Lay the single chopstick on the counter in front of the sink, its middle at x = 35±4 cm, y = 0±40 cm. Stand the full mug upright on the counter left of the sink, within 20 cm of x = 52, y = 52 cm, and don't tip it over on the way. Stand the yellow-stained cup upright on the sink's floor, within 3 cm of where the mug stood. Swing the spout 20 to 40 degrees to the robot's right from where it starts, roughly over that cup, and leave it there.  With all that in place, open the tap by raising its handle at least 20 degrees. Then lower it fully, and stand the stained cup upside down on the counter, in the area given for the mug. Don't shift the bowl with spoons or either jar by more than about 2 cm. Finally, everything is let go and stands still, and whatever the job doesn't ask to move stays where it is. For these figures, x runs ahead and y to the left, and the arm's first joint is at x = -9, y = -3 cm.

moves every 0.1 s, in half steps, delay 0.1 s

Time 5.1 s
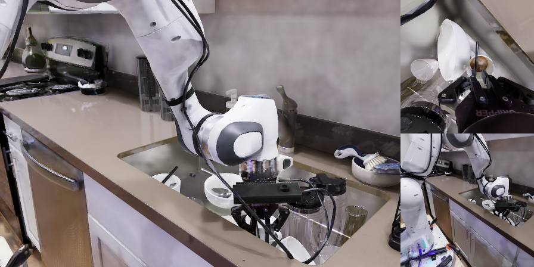C519 R537627418507599491401508507024e456482384

R503500496
hold
hold
hold
hold
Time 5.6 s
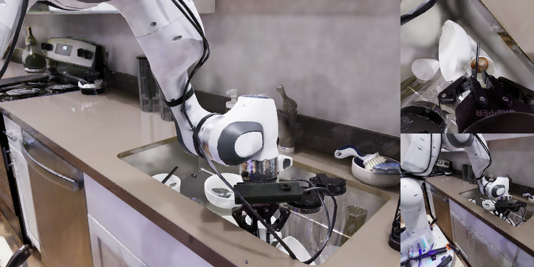C519 R537627417508599490401509506024e456482384

hold
R502514499500504500500
R506528499
R508540498500506500500
R510550497500506500500
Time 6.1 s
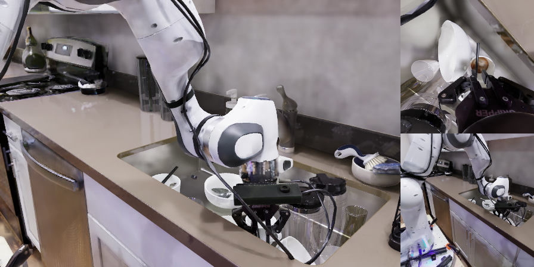C519 R537628417508599490401509508024e457483384

R508546498
R508540498
R506528499
R506522495
R506520490500502500476
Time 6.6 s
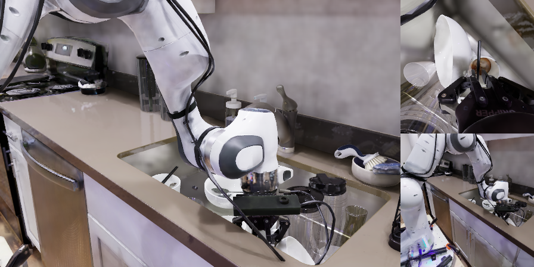C519 R538634418508599490401509509024e460487386

R506520490500502500476
R505518488500502500479
R504512494500502500488
R503508496500502500493
R503508496500502500493
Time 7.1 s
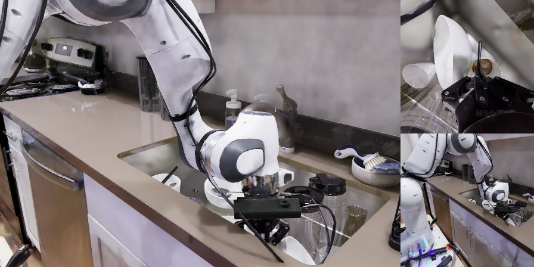C519 R538636417508599490401509510007e460487386

R503508496500500500493
R502508495
R502508495
R502508495
R502508495
R502508495
R502508495
R502508495
R502508495
R500482500
R499458503
R497418521
R495380538
R487338549500492504493
R475310553502484508493
R455300536504468512493
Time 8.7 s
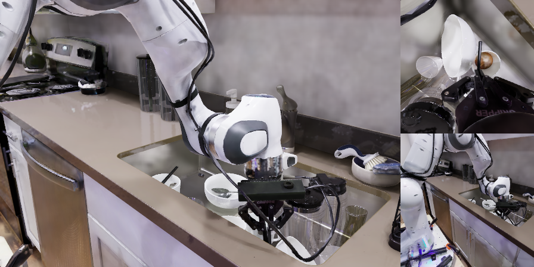C519 R541621423509599491401510508007e455482383

R440300514505454515493
R396344476506440517493
R359388445506432517493
R325434422505430515493
R306462412504430513493
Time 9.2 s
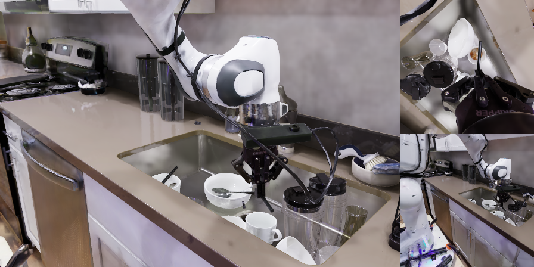C519 R530596422504600496403503476007e442468373

R315474416505434511493
R330480424508440507493
R371502444508456503493
R407522462507470501493
R439534477504482500493
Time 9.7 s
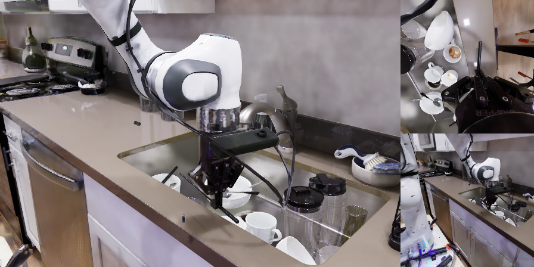C519 R508597411500600498415499448007e429460364

R461538488504488500493
R476530496504492500493
R482524500503494501493
R485520501503494501493
R487516502503494501493
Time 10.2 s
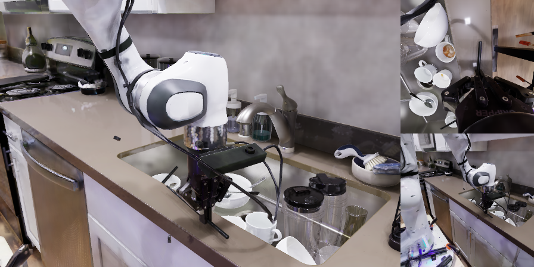C519 R503604409501600499417500444007e429460364

R487508502503494501527
R487500502503496501527
R500500500500500500526
R500500500500500500517
R500500500500500500508
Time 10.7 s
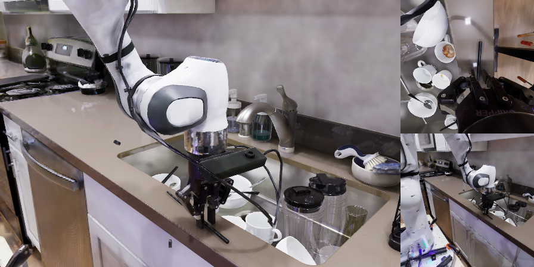C519 R504606409501600499417500444034e431461365

hold
R497498499
R495498498
R497470499
R497444499
R511414513502524499500
R520390526506548499500
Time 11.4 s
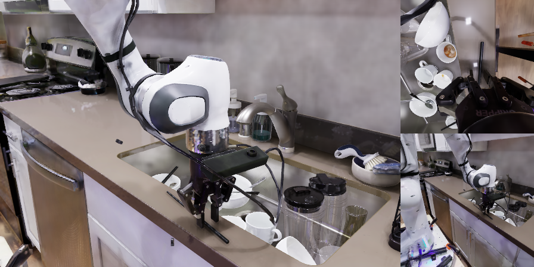C519 R505604410501600499416501445034e431461365

R535408543510578497500
R542436557513598498500
R547470566513610500500
R548494574514616502500
R555506582516618501500
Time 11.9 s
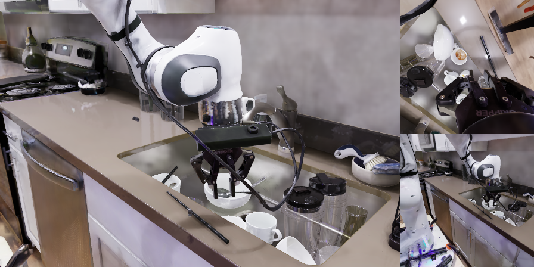C519 R515592418507600504400507503034e429460365

R561512586515620499500
R565512586516620496500
R571510583516620496500
R574508581513618496500
R575506579513618496500
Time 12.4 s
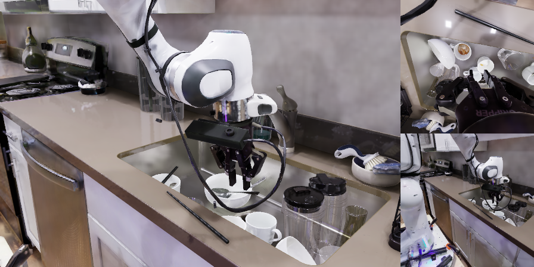C519 R527594432513599507432503573034e437465373

R577514578513618494500
R578522580513618494500
R572558573509604496500
R567590567506590495500
R553624552503560496500
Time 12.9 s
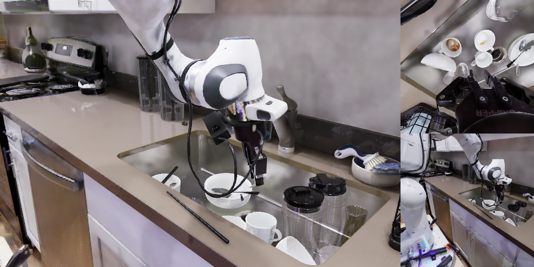C519 R539600444519598504497497600034e444475385

R542644539501536497500
R530640530501518497500
R523626524501510497500
R517594521
R514568520
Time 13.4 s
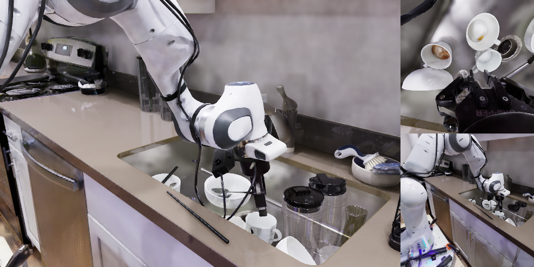C519 R543625447521598501512497599034e453489396

R512538519
R509518518
R506502517
R503494514
R500490513
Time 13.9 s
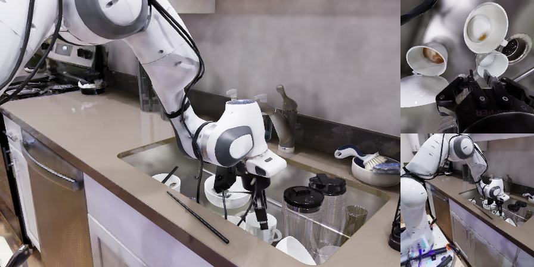C519 R545633448522598500512497599034e456496400

R498490510
R498492510
R497492508
R497492508
R495494507
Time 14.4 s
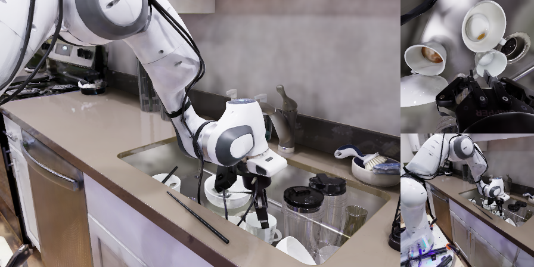C519 R545633449522598501513496599034e456497400

R494496505
R493496504
R494498501
R495498498
R496498497
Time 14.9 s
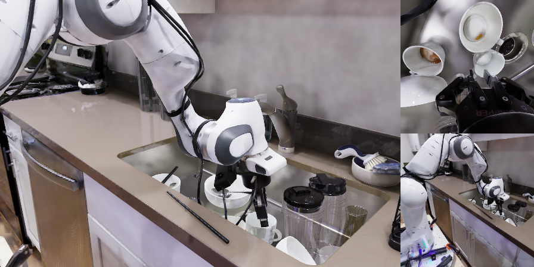C519 R545633450522597501513496599034e456497400

R496498496
R498496496
R498496496
R499496498
R499496498
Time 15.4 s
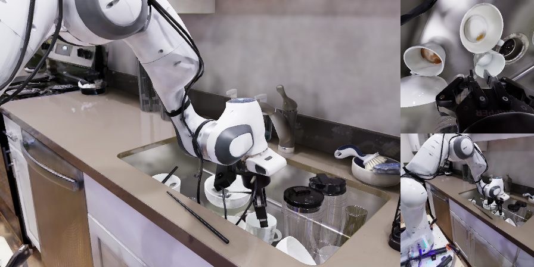C519 R545633450522598501513496599034e456496400

hold
hold
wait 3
R488522495
R479542493
R481558494
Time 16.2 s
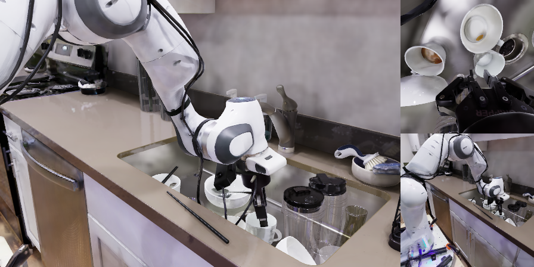C519 R544633449521598501513497599034e456497400

R490568498
R503566505
R511560508
R517548512
R520536513
